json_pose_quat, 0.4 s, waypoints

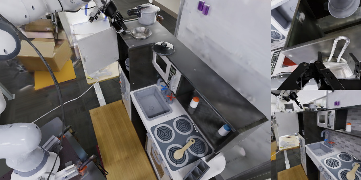R 720 149 402, 35 -41 -84, 75 66 -1, 51. Camera 189 -473 816, 46 47 -75, 71 -70 0
{"arm": {"position": [0.720, 0.149, 0.402], "rotation": [0.255, 0.393, 0.876, -0.119], "gripper": 0.051}}

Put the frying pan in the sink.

{"arm": {"position": [0.728, 0.146, 0.396], "rotation": [0.260, 0.391, 0.875, -0.117]}}
